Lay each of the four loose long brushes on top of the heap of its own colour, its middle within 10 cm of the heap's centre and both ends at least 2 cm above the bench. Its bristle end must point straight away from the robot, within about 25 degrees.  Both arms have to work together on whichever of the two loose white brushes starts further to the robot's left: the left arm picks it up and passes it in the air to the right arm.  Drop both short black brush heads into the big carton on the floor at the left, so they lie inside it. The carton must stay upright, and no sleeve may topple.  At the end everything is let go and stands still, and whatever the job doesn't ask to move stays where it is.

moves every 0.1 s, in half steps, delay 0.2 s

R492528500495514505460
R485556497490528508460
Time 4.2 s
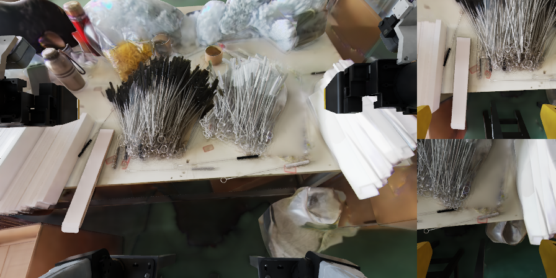C560 R562563305500587550600501498084 L425566302498589546600501502093

R477578497486542511460
R479574496490550510465
R484566499497558507474
R488562501499562506491
R486564503499562504500
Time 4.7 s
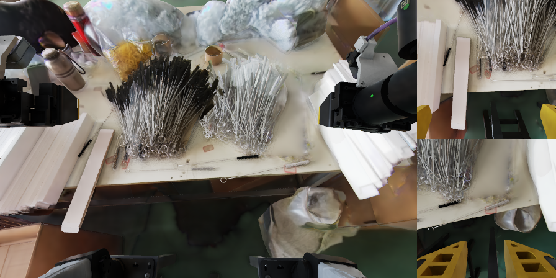C560 R557579304502593537598506480020 L425566302498589546600501502093

R488566503501564504500
R486570503500564502500
R488572503498564502500
R487572505498564500500
R487578507498566500500
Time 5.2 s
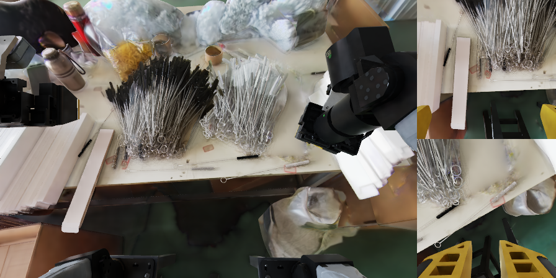C560 R552595303510595530586507449020 L425566302498589546600501502093

R486584503498564498500
R488584501497564497500
R488582503499564494500
R488582501498564492500
R496556499500550492500
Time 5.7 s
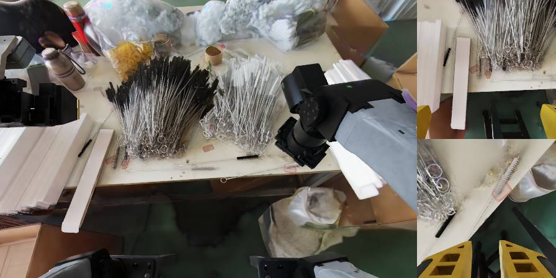C560 R547611304517597520563504423020 L425566302498589546600501502093

R497550497500546492500
R499546496502542491500
R496552493498540490500
R501542487496530491500
R504532489496526491500
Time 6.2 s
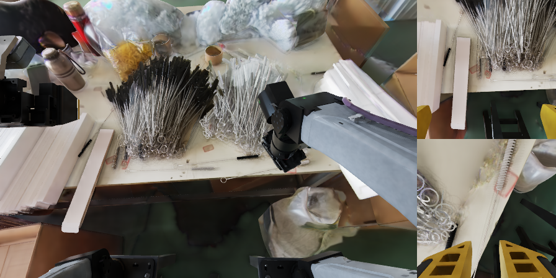C560 R544623305522596514541504409020 L425566302498589546600501502093

R506528489498524490500
R503530487496520489500
R505530485494518489500
R506526482494516489500
R508524482494516489500
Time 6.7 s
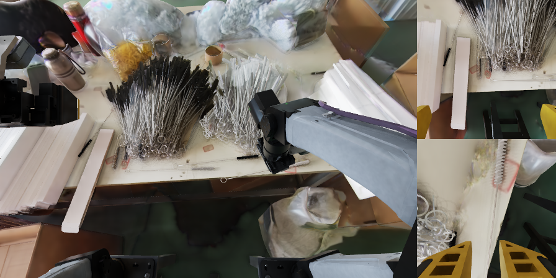C560 R542628306524596512529504404020 L424566302498589546600501502093

R508524482494514489500
R508524482493514487500
R510518481493510487500
R510512479492508490500
R512508481492504490500
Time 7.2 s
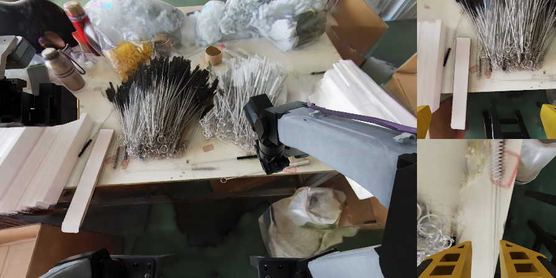C560 R541631306525596510522504403020 L424566302498589546600501502093

R514508481492504490500
R514506479492502490500
R514506481492502490500
R512506479492500490500
R510504481492500491500
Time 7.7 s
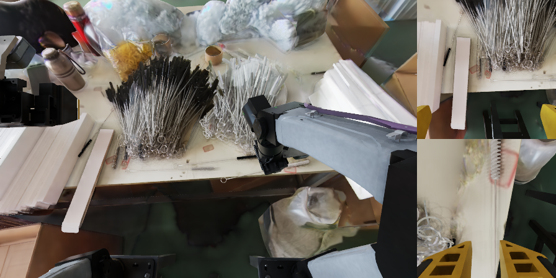C560 R542632306527596510520504402020 L424566302498589546600501502093

R508502482493500495500
R505500487495500497500
R502500491
R501498496
hold
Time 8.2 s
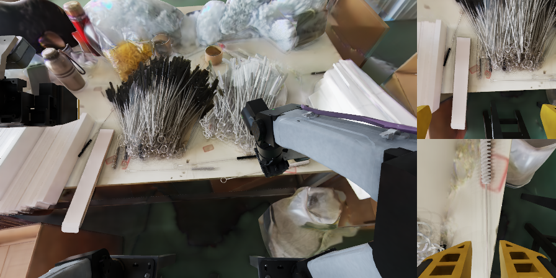C560 R543633304530595507520501402020 L424566302498589546600501502093

hold
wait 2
R505508503500500502495
R510518506500498502495
R510518506
R505522513
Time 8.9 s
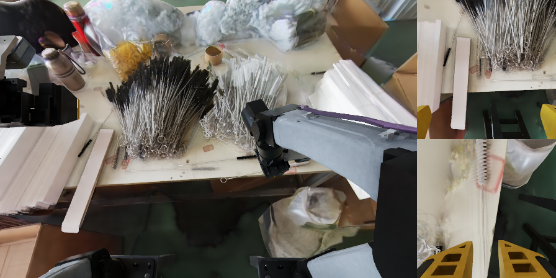C560 R543633302531595505520499402016 L424566302498589546600501502093

R502524518
R502528518
R502526518
R502524518
R502518520505498503500
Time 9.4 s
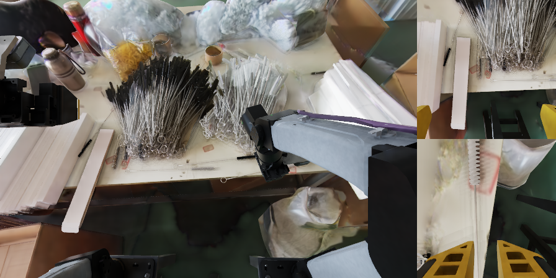C560 R544637301531595504521498402016 L424566302498589546600501502093

R502516518
R502514518
R501514516
R503512516
R503512514
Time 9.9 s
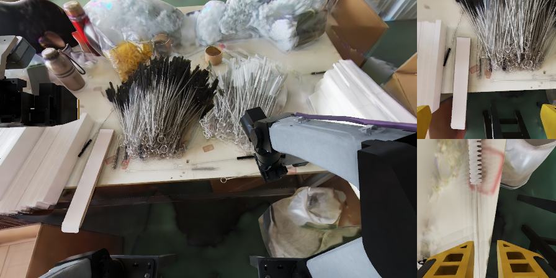C560 R543639302531595505521498402016 L424566302498589546600501502093

R503512516
R503512516
R503510514
R503508514
R503506514
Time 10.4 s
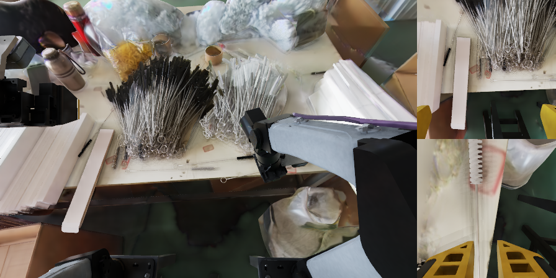C560 R543640302531595505521498402016 L424566302498589546600501502093

R503506514
R503506512
R502504508
R499502504
hold
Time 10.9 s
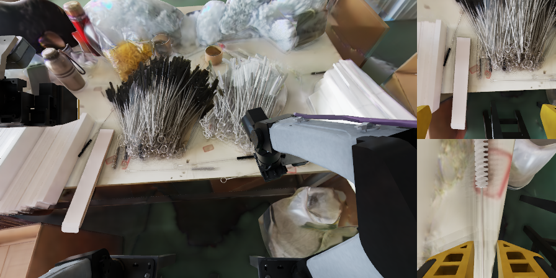C560 R544640304530595507521500402016 L424566302498589546600501502093

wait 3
R500504498
R500506498
R500506498
R500504500
R500504500
R498504498
R498504498
R500504498
R500504498
R498504500
R498504500500502500484
R500504498500502500484
R499504496
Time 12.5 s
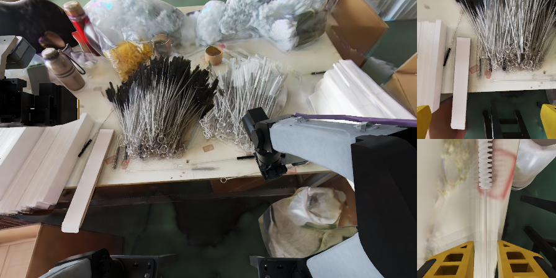C560 R544641304530595507522501402004 L424566302498589546600501502093

R499504496
R499504496
R500504498
R500504498
R500504498
R500504498
R499504496
R500504498
R499504496
R500504498
R500504498
R498478500 L504522499495514507460
R498452502 L506546501490528512460
R492432522500490502500 L508560500487536517460
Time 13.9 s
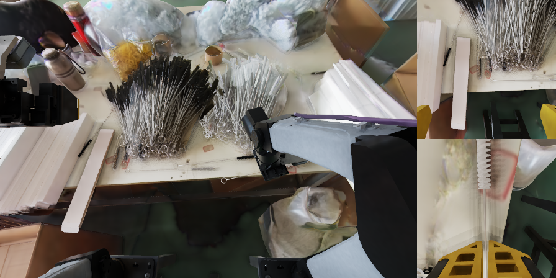C560 R544641304530595507522501402001 L424567302498589546600501502075

R485412546503478503500 L511556502490540519465
R483412553505474505500 L509538504496538517474
R482420561505466505500 L507538505497538517491
R481432563503462503500 L507540505497540517500
R482442561503464503500 L507538503497536515500
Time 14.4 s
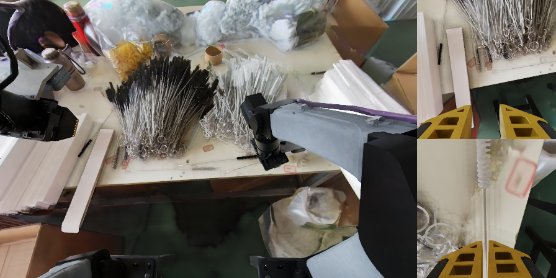C560 R542632312529595511531502405001 L426579302500593536598507482020

R480450568502462502500 L509536502497538515500
R478456570500460502500 L509538504497540515500
R480458568500462502500 L509538502497538513500
R477454574502460502500 L509542502495540513500
R478454576504458499500 L507546503494540511500
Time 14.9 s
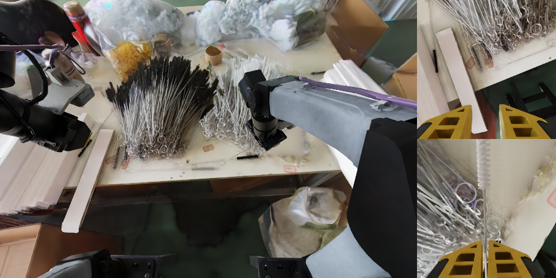C560 R538625325525595520550505413001 L427588302501595531591512461020

R477456573504460499500 L509544502494538511500
R477458574506460499500 L509548502492540510500
R476458579506458499500 L509552504490542510500
R477462574506462499500 L509550504490538510500
R476464581508460498500 L511554502490540508500
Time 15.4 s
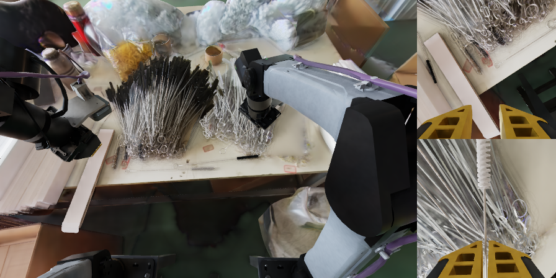C560 R533620341520594528569506428001 L428597302501597526579515441020

R475466583508458498500 L511554502490542508500
R476468579510462498500 L508550500490540508500
R475468583510460498500 L510552500489540506500
R473468585511460496500 L510556500489542506500
R475468583512462497500 L510552498489540506500
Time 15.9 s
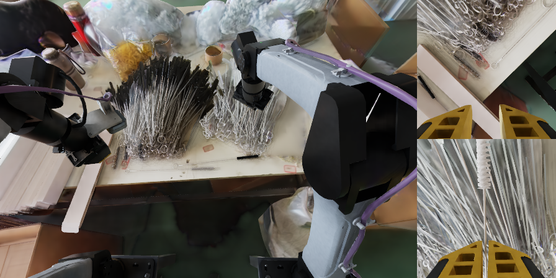C560 R530619353517593533582506443001 L430605303502598520566514426020

R473470585513462495500 L512554497489542504500
R474472587513460493500 L512556497489542504500
R475472583513462495500 L511552496489540504500
R474486581513464495500 L513556493488540503500
R478496576511468496500 L513556493488542503500
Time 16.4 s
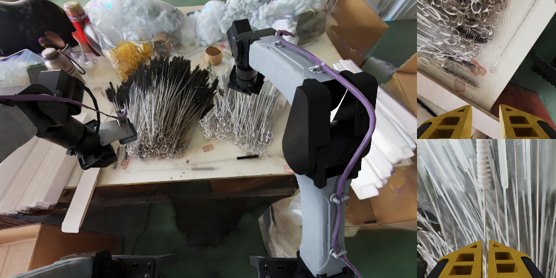C560 R525618370512590542592505462001 L431615304503599514548511413020

R477500574511472496500 L511552494488540503500
R483512553508480498500 L513556493488542501500
R490514529506486499500 L512554491488542501500
R494510518506490501500 L512552489488540501500
R494500520509492502500 L512538489490530500500
